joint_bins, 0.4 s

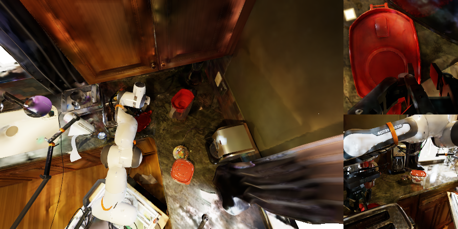R joints 22 44 10 -68 5 101 41, 593 376 83, -27 9 -96, 23 97 3, 27. Camera 291 -193 1324, 34 23 -91, 57 -82 0

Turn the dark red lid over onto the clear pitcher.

128 134 128 133 128 129 128 81
